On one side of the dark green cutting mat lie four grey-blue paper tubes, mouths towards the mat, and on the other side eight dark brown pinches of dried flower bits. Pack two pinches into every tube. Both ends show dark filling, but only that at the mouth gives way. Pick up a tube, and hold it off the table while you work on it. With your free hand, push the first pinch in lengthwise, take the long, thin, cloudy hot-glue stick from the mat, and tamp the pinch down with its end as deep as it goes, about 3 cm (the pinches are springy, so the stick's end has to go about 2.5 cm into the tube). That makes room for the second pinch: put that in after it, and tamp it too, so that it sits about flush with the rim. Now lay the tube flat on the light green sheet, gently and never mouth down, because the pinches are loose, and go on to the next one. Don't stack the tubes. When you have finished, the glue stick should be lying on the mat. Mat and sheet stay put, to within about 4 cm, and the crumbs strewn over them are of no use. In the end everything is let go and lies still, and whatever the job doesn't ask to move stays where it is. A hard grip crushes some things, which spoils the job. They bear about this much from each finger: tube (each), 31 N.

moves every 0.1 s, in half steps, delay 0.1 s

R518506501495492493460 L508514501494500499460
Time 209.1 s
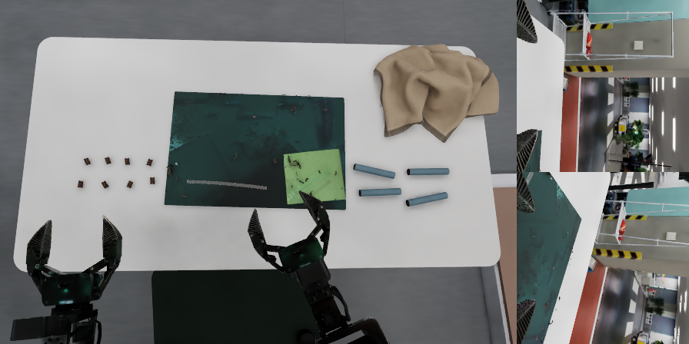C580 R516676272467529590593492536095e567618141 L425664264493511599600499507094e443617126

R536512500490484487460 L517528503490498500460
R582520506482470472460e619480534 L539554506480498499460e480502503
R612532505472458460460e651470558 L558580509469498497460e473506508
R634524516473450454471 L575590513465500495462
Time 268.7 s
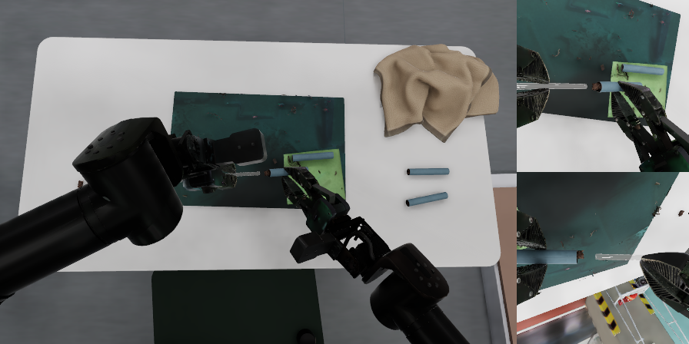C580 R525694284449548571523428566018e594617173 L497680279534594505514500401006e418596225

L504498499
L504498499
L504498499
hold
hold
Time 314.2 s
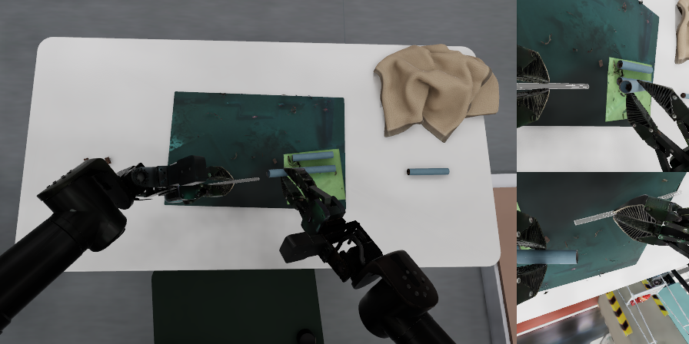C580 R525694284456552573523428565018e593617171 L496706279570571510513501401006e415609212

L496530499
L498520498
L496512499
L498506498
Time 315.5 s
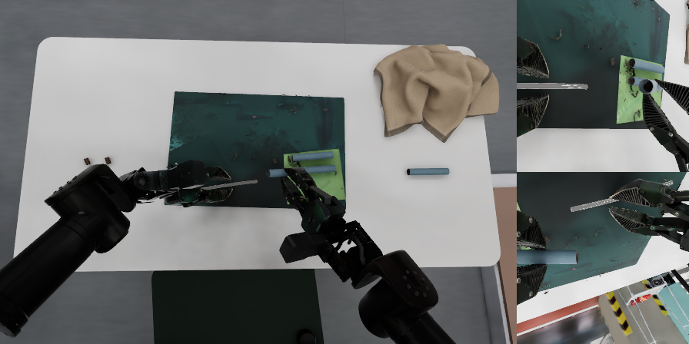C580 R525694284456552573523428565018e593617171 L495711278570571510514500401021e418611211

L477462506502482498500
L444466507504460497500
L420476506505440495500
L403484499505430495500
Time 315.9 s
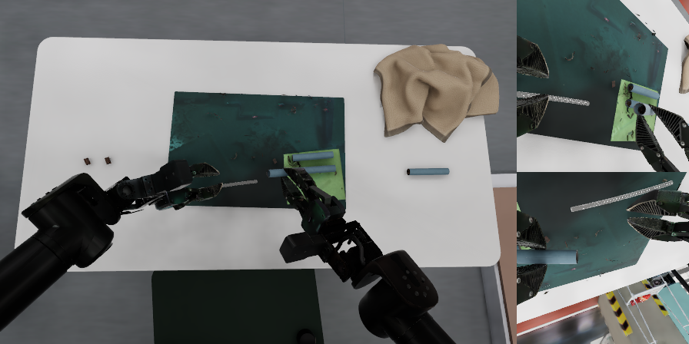C580 R525694284456552573523428565018e593617171 L483704282564569533543503410021e405609201

L401486499505426495500
L402486497505428495500
L402488497505428495500
L398496497505426493500e500522419
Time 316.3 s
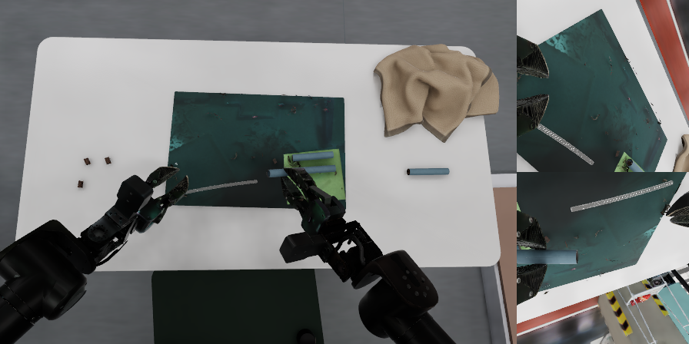C580 R525694284456552573523428565018e593617171 L464702284542565563580506441021e396610186

L399500499505424493500e519530426
L399512499505422493500
L403520501507424493500
L401528499505428495500
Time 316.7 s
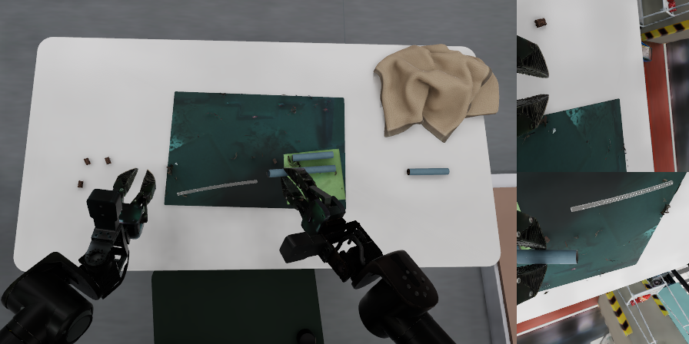C580 R525694284456552573523428565018e593617171 L441702287502560580600504494021e400616174

L405528500503430495500
L432518502503448495500
L460510502501468496500
L478506499500484498500
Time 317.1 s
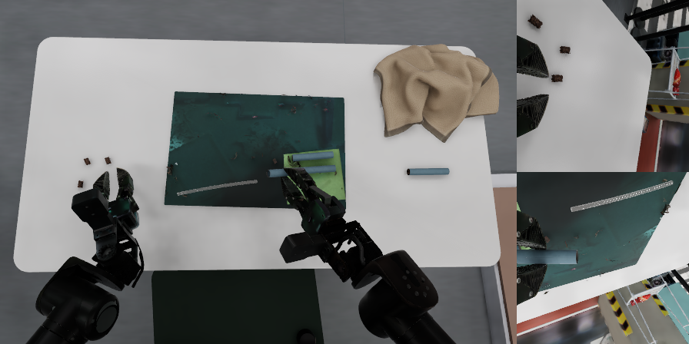C580 R525694284456552573523428565018e593617171 L424706287470558576593501537021e411622171

L496500503e512506496
hold
hold
L504498499
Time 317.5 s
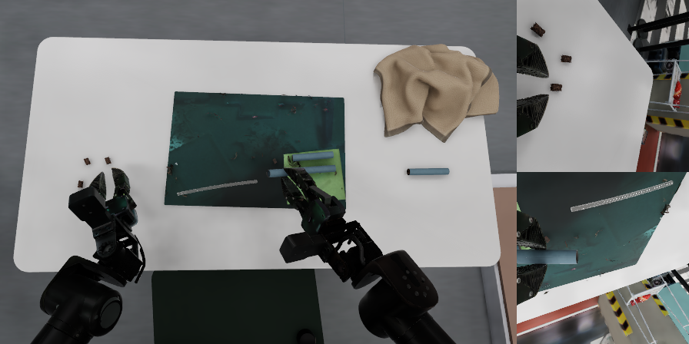C580 R525694284456552573523428565018e593617171 L422707287466558574591500541021e414623171

L504498499
hold
hold
hold
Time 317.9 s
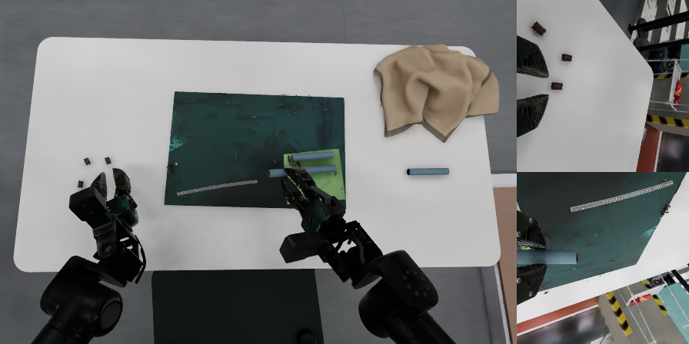C580 R525694284456552573523428565018e593617171 L422707287467558574591500541021e414624172

hold
L494506513
L490512524
L487518532
L487524536
L490522526
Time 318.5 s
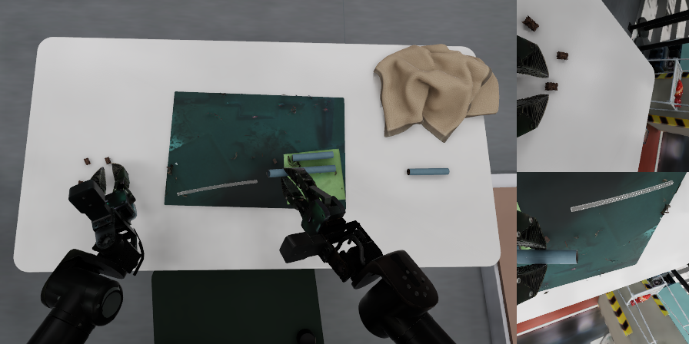C580 R525694284456552573523428565018e593617171 L420710291467558574591500541021e416624175

L494514515
L497508505
L500502502
hold
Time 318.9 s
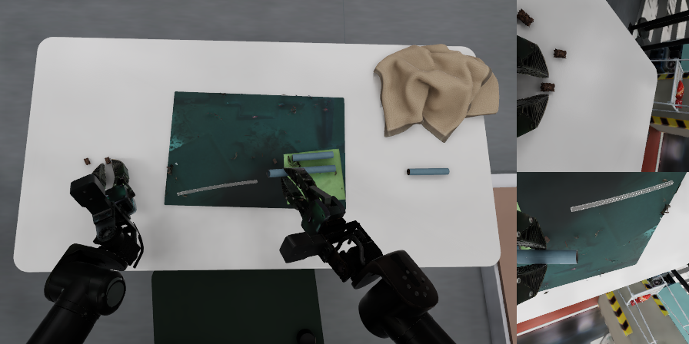C580 R525694284456552573523428565018e593617171 L419713293466558574591500541021e418625178

L503498504
L503498504
hold
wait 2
L502500500500502500484
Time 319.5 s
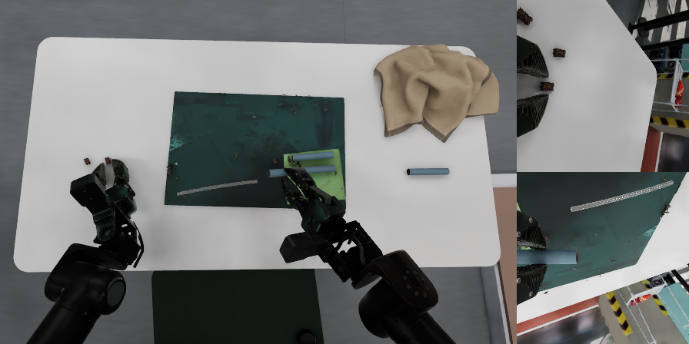C580 R525694284456552573523428565018e593617171 L419713294467558574591500541021e419625178

L502500498500502500484
L500500498500500500488
hold
L500496498
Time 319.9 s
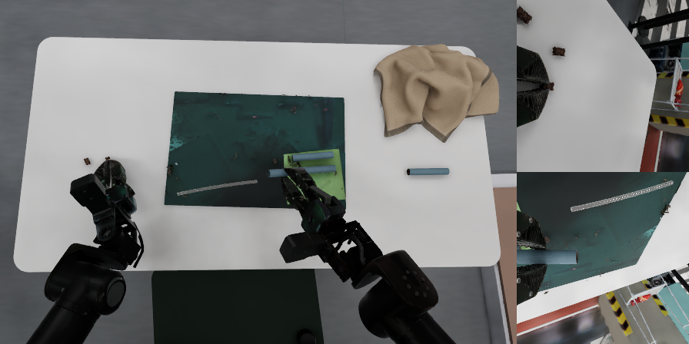C580 R525694284456552573523428565018e593617171 L420712294467558575591500541005e418624178

L500490498
L508476499500506502500
L516466498498510502506
L547462493492528503500
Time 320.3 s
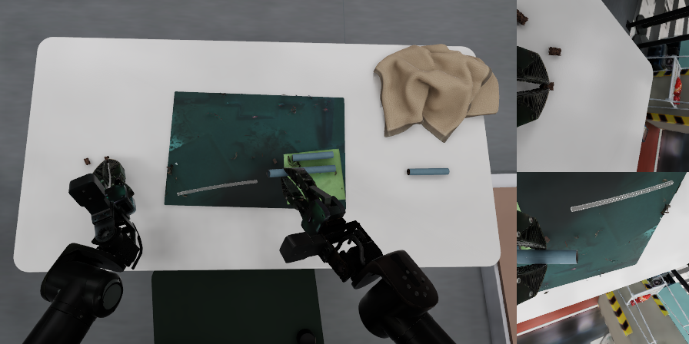C580 R525694284456552573523428565018e593617171 L420709294468558575592501538005e415623177

L577462490488546504500
L603462486487562506500
L621462485485572508500
L625458487485574510500
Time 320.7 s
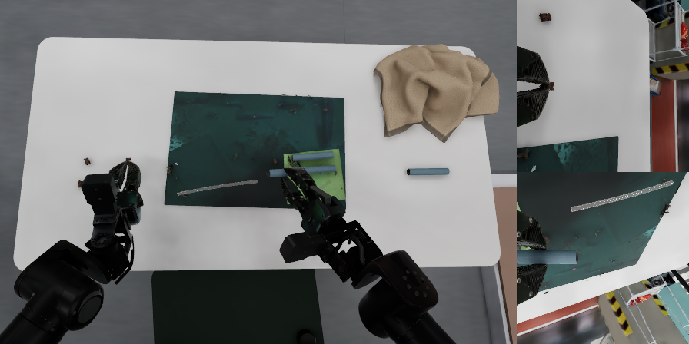C580 R525694284456552573523428565018e593617171 L438703290494565576600507502005e404618177

L626456489485574510500
L628454488485576508500e483470563
L628452488485576508500e500472577
L626454489485574510500
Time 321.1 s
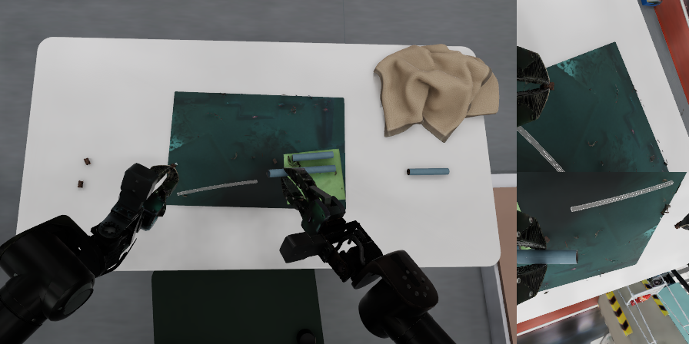C580 R525694284456552573523428565018e593617171 L464696285529575560585509447005e398611188

L628454492487574510500
L626454493487574508500
L620458492487574510500
L605468496489560510500
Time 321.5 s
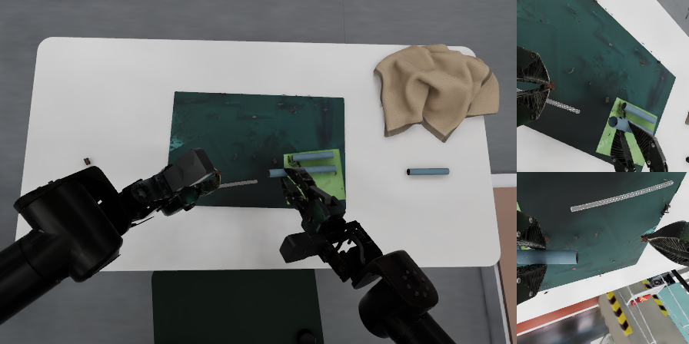C580 R525694284456552573523428565018e593617171 L494688280550584523537503407005e406603210

L591476500493548507500
L565494504495528505500
L546506507499512504500
L525510502e529508506
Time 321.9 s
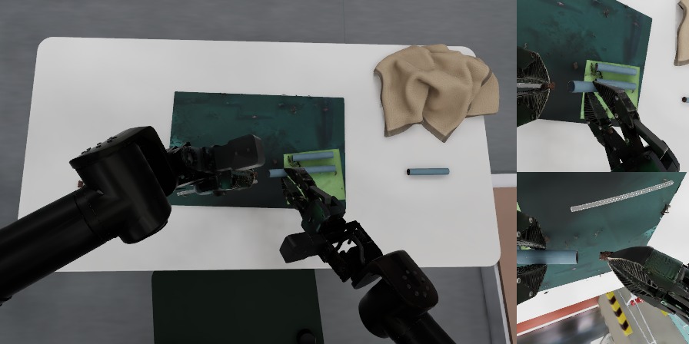C580 R525694284456552573523428565018e593617171 L508686280550586508515500401005e417598223

L516506500
L508502499
L504500499
hold
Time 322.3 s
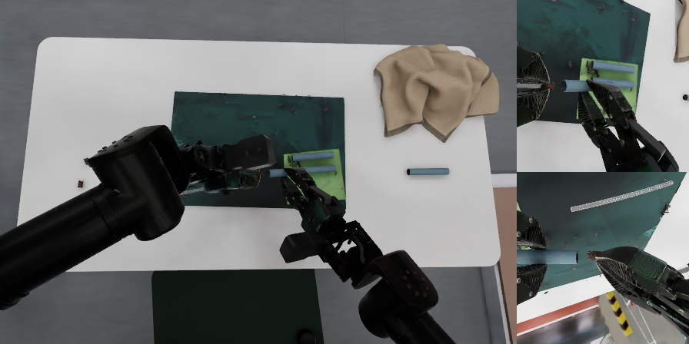C580 R525694284456552573523428565018e593617171 L510686280550586508514500401005e420599224

hold
L504498499
L504498499
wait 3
L508504499
L514508500
